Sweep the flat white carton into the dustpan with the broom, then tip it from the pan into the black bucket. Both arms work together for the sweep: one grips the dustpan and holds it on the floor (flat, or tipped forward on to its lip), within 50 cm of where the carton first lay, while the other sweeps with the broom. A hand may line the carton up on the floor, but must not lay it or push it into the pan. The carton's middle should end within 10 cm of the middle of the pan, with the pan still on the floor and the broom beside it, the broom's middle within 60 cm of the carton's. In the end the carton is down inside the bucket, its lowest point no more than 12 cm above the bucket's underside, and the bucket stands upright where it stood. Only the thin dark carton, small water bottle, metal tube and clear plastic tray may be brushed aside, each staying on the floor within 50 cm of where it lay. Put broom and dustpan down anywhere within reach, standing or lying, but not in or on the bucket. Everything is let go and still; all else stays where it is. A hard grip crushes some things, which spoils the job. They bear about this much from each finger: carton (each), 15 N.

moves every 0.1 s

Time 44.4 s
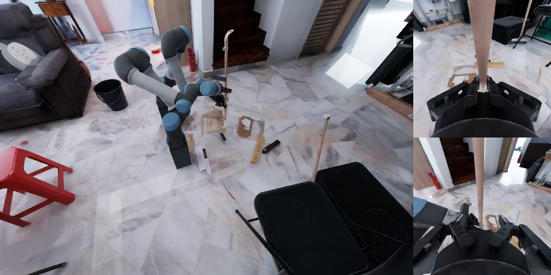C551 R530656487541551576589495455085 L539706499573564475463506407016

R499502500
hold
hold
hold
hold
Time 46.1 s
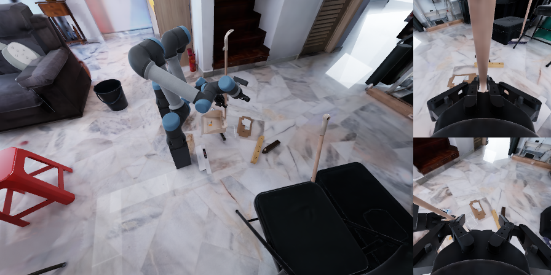C551 R563659461549572549572498431085 L539706499573564475463506407016

R586512428488526506500
R601518414487532505500
R613524401486537504500
R592520419489531502500
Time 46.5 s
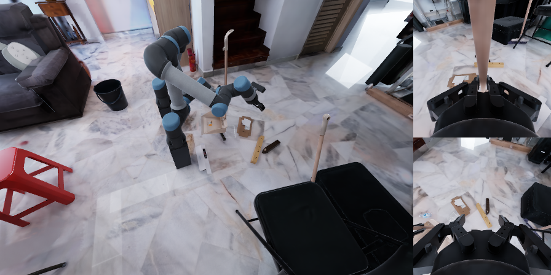C551 R586664441555579527553492415085 L539706499573564475463506407016

R605527406488537500500
R577521430492528499500
R590529416491534497500
R600538403490541494500
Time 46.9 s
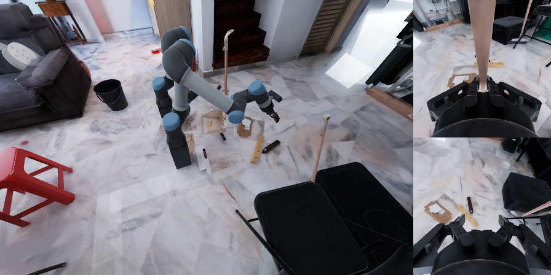C551 R608670421559581504528485405085 L539706499573564475463506407016

R582532420492534494500
R588541409491540491500
R587549404491544487500
R568540423493536489500
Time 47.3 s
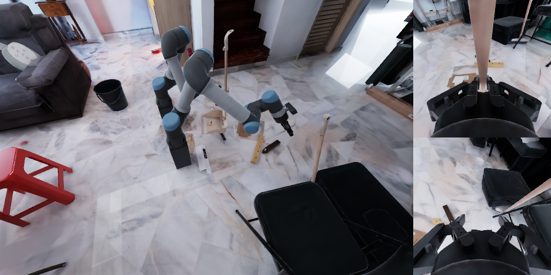C551 R630679399561576478495477403085 L539706499573564475463506407016

R568548418493540485500
R562555418493542481500
R557565415492546477500
R548572417492547474500
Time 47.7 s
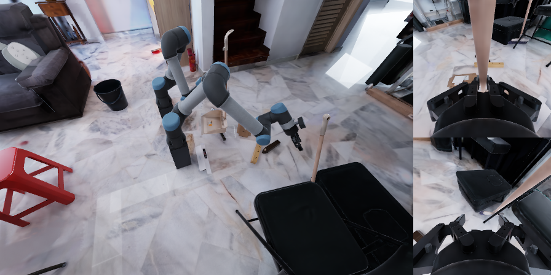C551 R645692379559566453459474413085 L539706499573564475463506407016

R535575424492546472500
R521575434493543471500
R509572445494539472500
R500566456494534473500
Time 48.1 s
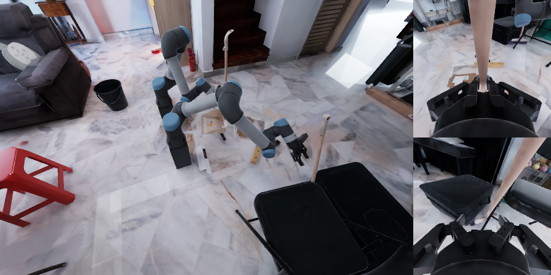C551 R652709361550550429426482435085 L539706499573564475463506407016

R494558467495529476500
R491548476496523480500
R491535484497516485500
R494523491498510490500
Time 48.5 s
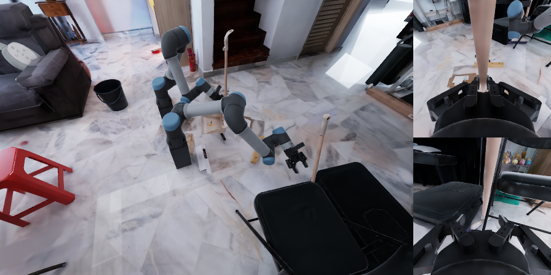C551 R650721354542539418412494452085 L539706499573564475463506407016

R496514496499506494500
R498508499499503497500
R500504500
R500502501
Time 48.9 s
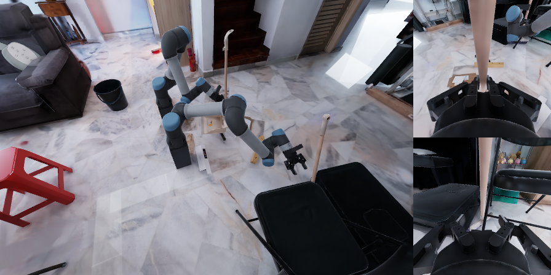C551 R650724353540537416410496456085 L539706499573564475463506407016

hold
hold
hold
hold
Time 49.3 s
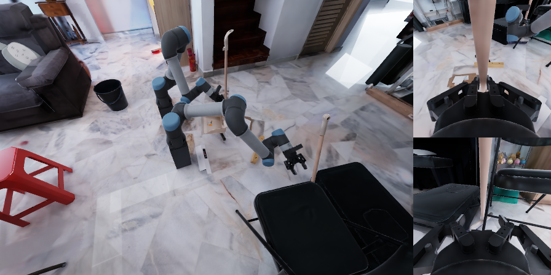C551 R650724354540537416410497456085 L539706499573564475463506407016

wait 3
L499501502500499500490
L498504505500496502490
L495508511499493505490
L492514518498488508490
L488518526498483511490
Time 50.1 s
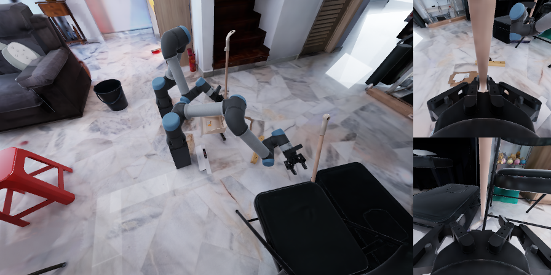C551 R650724354540537416410497456085 L538708501572566478467504406016

L484522534497477513490
L479526542497472514490
L474528550498468515490
L469530556498464514490
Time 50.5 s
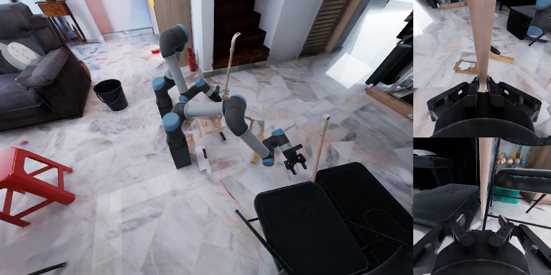C551 R650724354540537416410497456085 L534714509567573490486499401016

L465529562499461513490
L461528567501458512490
L457525571502456510490
L454522574504455507490
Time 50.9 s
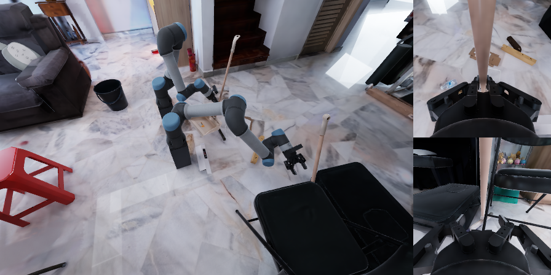C551 R650724354540537416410497456085 L526721524558580510519499402016

L451518575506455504490
L450514576507456501490
L450509575509458498490
L451505572510460496490
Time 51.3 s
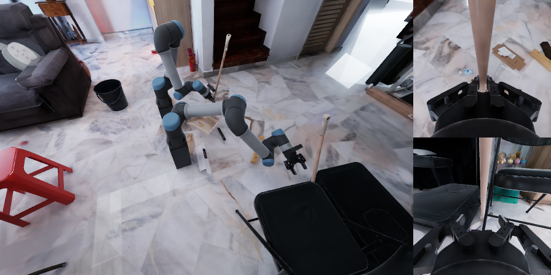C551 R650724354540537416410497456085 L513726544545581537557505418016

L453500569511464494490
L455497564511467492490
L459494559511471491490
L463493553511475490490
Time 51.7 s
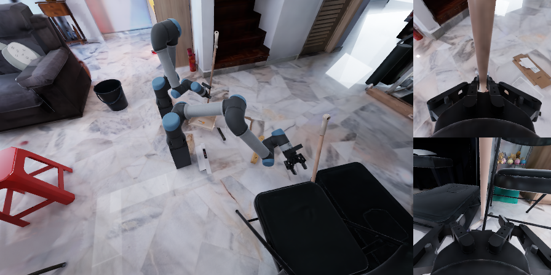C551 R650724354540537416410497456085 L502726560536575556578508438016

L468492546510479490490
L473492539509483491490
L478493531508487492490
L484494522506491494490
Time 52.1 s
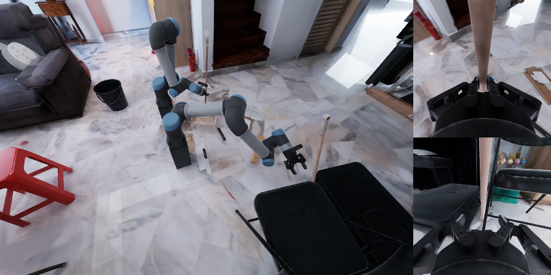C551 R650724354540537416410497456085 L495724570532567567588506452016

L490496514504494496490
L494497508502497498490
L497498504
L498499502
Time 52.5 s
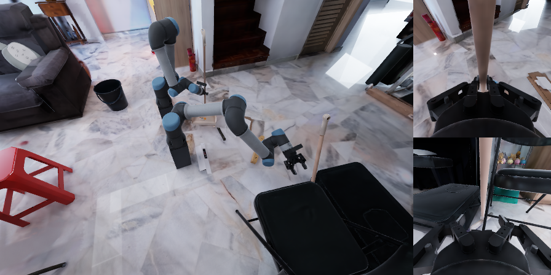C551 R650724354540537416410497456085 L493724572531565570589505455016

L499499501
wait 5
R503502497501501499500 L497501498500499500490
R505503495501503499500 L495503497
R507505491501505498500 L490505494501497500490
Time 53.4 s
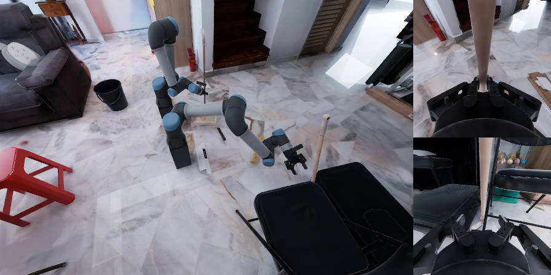C551 R650723353540537416410498457085 L492724572531565570590505456016

R509508487501506498500 L486507492501497500490
R509511485501507498500 L483508491502496500490
R510512483501507498500 L482509490502496500490
R510513482501507497500 L481510490502495500490
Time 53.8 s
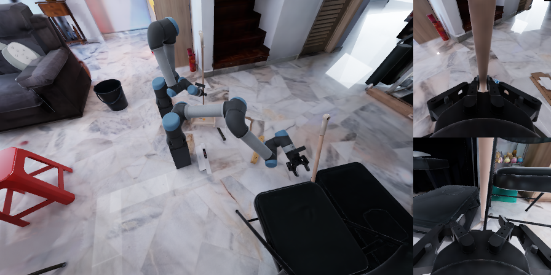C551 R653725350536537414408500461085 L489725570528564572591506459016

R509513482501507497500 L480510490501495500490
R509514481502507497500 L480510490501495500490
R508514481502507498500 L480510489501495500490
R508514481502507498500 L480510489502495500490
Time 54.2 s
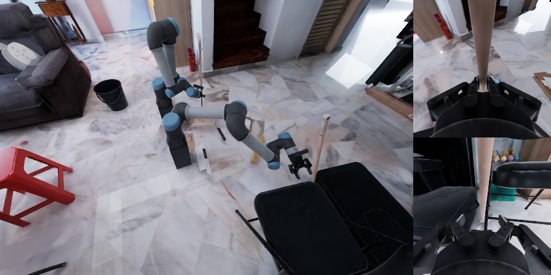C551 R655726346532537413406503466085 L484728568526563573593506463016

R507514481501507498500 L480510489502496500490
R507514480501507498500 L480510490502496500490
R506514480501507498500 L479510490502496500490
R506514480501507498490 L479510490502495500490
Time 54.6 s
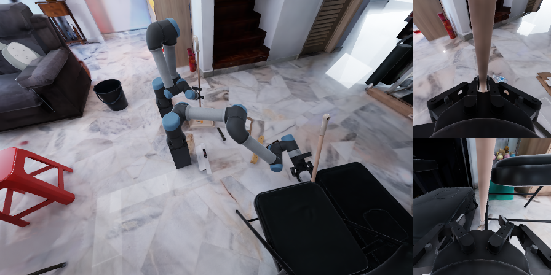C551 R657728342529537412404505471085 L480729566524562575594506465016

R506514480501507498490 L479511490502495500490
R505514480501507497480 L479511490502495500490
R505514480501507497480 L479511490502495500490
R504514480502507497475 L479510490502495500490
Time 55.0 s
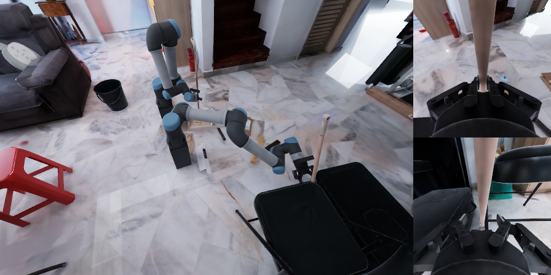C551 R659731336524537410403508477072 L475732563520561577595506470016

R503514480502507498480 L479510490502495500490
R502513482502507498475 L479510490502495500490
R501512484501507498479 L479510490502496500490
R501511488501505498475 L479510491502496500490
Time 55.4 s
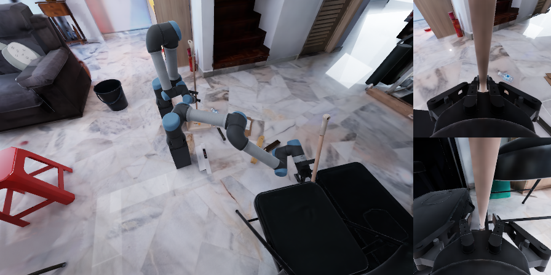C551 R660732332520538410402510482054 L471734561518560578596506473016

R500509492501504499479 L479510491502496501490
R500508494500502500474 L479511491502495501490
R499508496500501500478 L479511491502495501490
R499506497500501500462 L482513492502495500490
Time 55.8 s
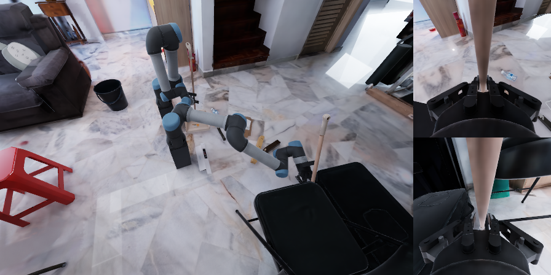C551 R660733330518538409402511485033 L466736558515559579597507477016

R499505498500501500467 L484515492502496500490
R499504499500501501473 L489519494
R499504500500500501478 L493521495
R500502503500498502482 L496521497
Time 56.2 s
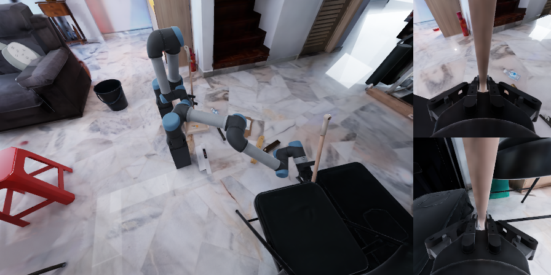C551 R660733330518538409402511485018 L462741557512558581598507480016

R500500505500495503482 L498520498
R502496509500491505482 L499517499
R503493513500488506490 L499514499
R503490516499485506490 L499512499
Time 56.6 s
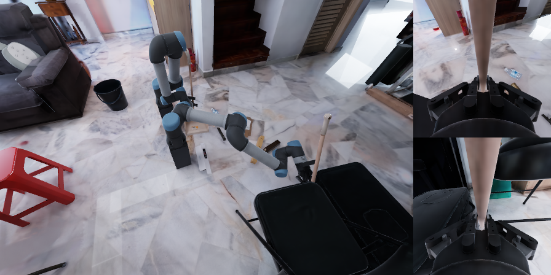C551 R660733331522539411402508479018 L462745557512557581598507480016

R503488518499483506490 L499510499
R501488520498482505490 L500508499
R500488522498482503490 L500506499
R499489523498482502490 L500504499
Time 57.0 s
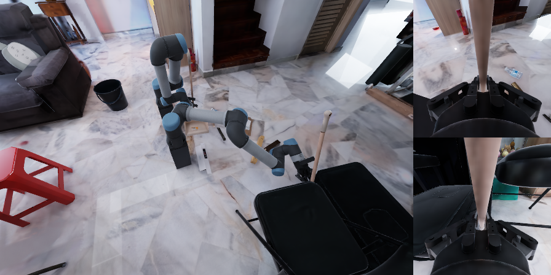C551 R661730336533539414406503465018 L462746557512557581598507480016

R498490523498482501490 L500502499
R498490523499482501490
R498490523499481500490
R497490523499483500490
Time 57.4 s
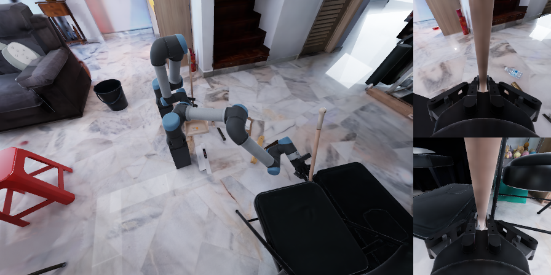C551 R660729341544539419412502453018 L462747556512558581598507480016

R497490523499485500490
R496489522499489500490
R495489522499493500490
R495488521500496500490
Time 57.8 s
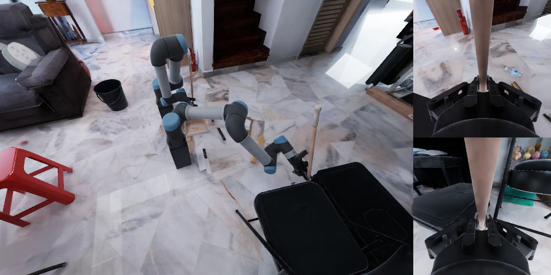C551 R659727346553539425418502443018 L462747556512557581598507480016

R495488522
R495488522
R495488523
R495488523501499499490
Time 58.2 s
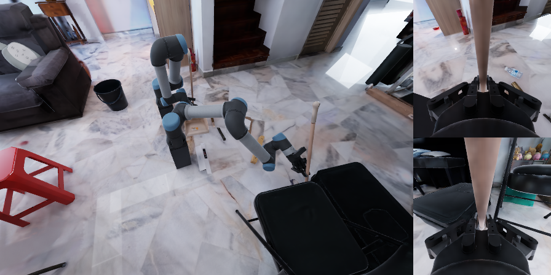C551 R658725351554539425419501442018 L462747556512557581598507480016

R495488523
R495488523
R495488523
R494488523
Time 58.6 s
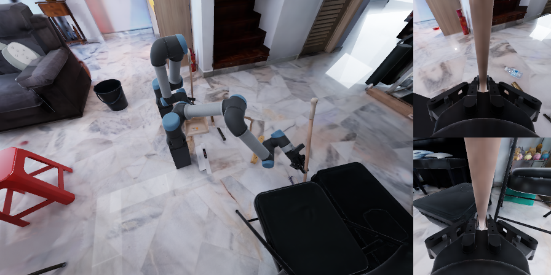C551 R657722356554540426419502441018 L462747556512557581598507480016

R495488522501499500490
R496490517
R496490517
R496491516
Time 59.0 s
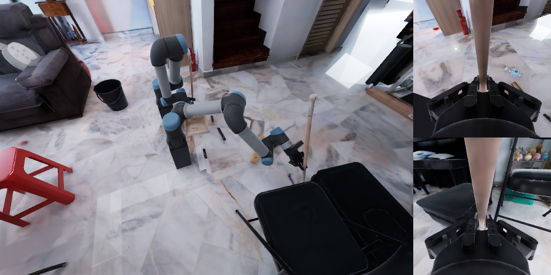C551 R655720360555540427419502441018 L462747556512557581598507480016

R497492515
R497492515
R497492514
R497493513
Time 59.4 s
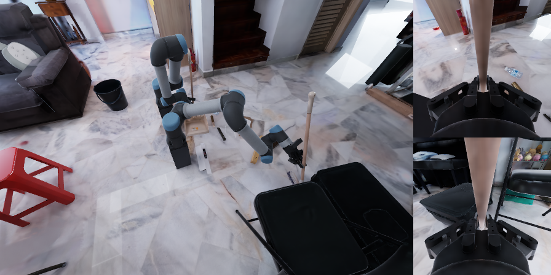C551 R654719363555540427419503441018 L462747556512557581598507480016

R497493512
R498494512
R498494511500499499490
R498494510
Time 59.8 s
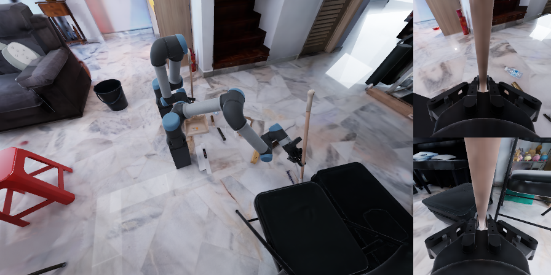C551 R654718366555540427420503441018 L462747556512557581598507480016

R498494509
R499495509
R499495508
R499496507
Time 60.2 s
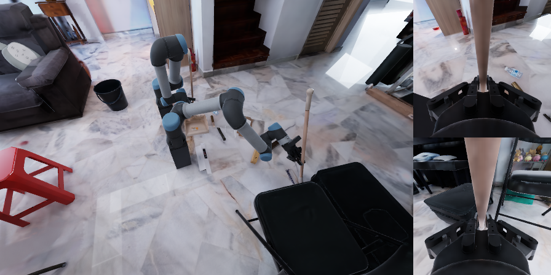C551 R653717367556540427420503440018 L462747556512557581598507480016

R499496507
R499496506
R499496506
R499496506
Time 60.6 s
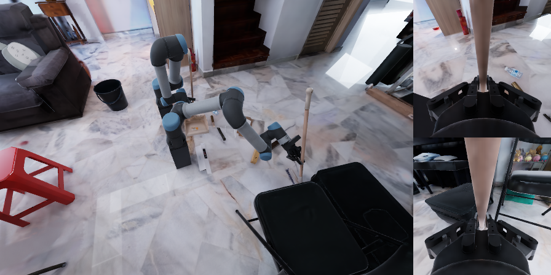C551 R653717368556540427420503440018 L462747556512557581598507480016

R499496506
R499496506
R500496506
R500495506501500500490
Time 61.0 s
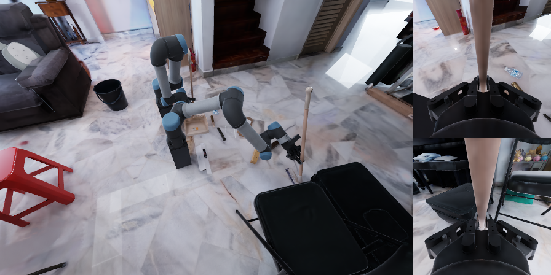C551 R653716369556540428420503440018 L462747556512557581598507480016

R500495506
R499496506
R499496506
R499497505
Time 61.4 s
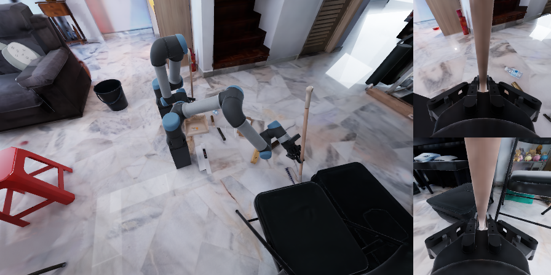C551 R652715370556541428420503440018 L462747556512557581598507480016

R500498504
R500498503
R500498503
R500498502
hold
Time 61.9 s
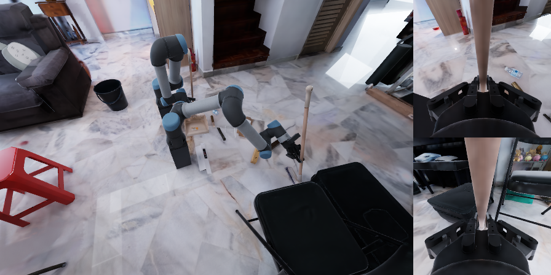C551 R652715371556541428420503440018 L462747556512557581598507480016

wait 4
R501500500
R503497502500497503490
R505493504499494507490
R508487508499490512490
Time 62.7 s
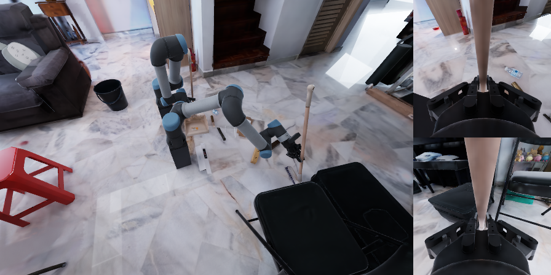C551 R653714372556542429421501439018 L462747556512557581598507480016

R510482512498485518490
R510477517498481523490
R509472522498476527490
R505468527498472531490
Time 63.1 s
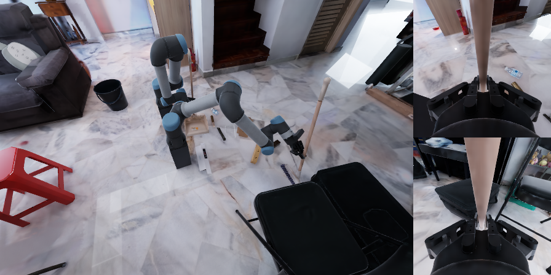C551 R655710375558549435430490430018 L462747556512557581598507480016

R500464533499467533490
R492461539499463535490
R484458545500460536490
R473455552501456536490
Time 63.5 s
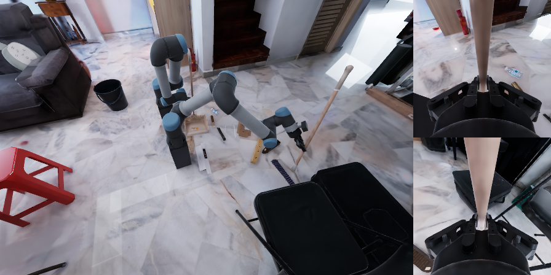C551 R655701383558565450457472414018 L462747556512557581598507480016

R463452558503453535490
R451449564505451533490
R440446570507449531490
R429443574509448528490
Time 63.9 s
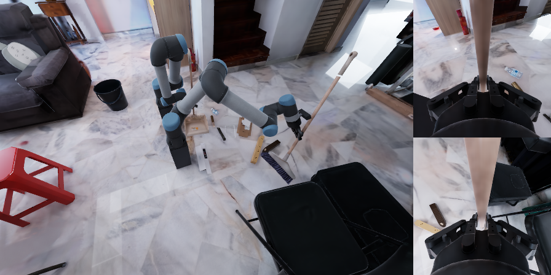C551 R645688400549584477508469405018 L462747556512557581598507480016

R419441578511447525490
R411439581513448522490
R429453562511461515490
R425452563513462512490
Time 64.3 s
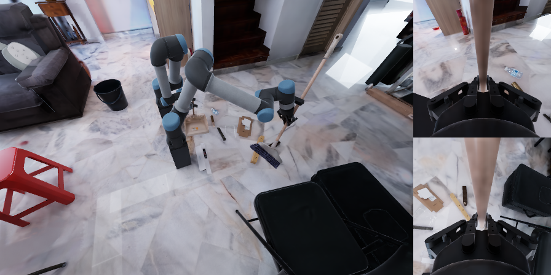C551 R625674418537593503550483415018 L462747556512557581598507480016

R422450564514463510490
R414446569517461508490
R407442572519461507490
R427455556515470504490
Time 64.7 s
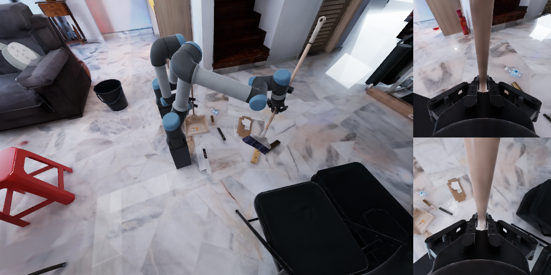C551 R606661434525594524575497434018 L462747556512557581598507480016

R427455555516472503490
R429456553516474501490
R428455553517475500490
R429455552517476499490
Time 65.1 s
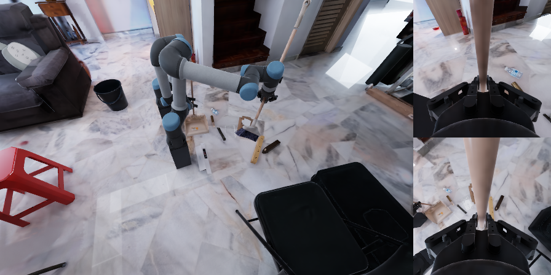C551 R591652445517591539587505450018 L462747556512557581598507480016

R434458548516479498490
R443463541514483498490
R454470533512487498490
R467479524509491498490
